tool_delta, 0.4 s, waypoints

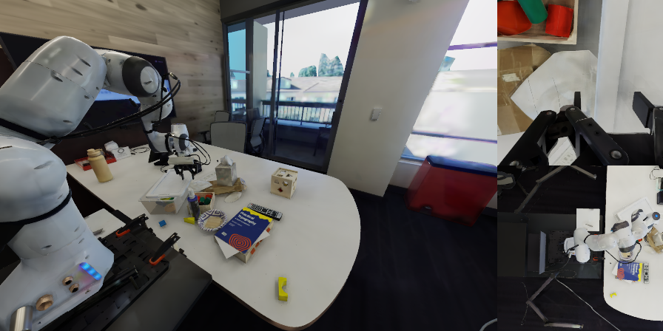R -392 518 891, -1 100 1, -100 -1 -8, 60. Camera 655, 0 44 90, 100 1 0

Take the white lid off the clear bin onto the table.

R499503508501501503499
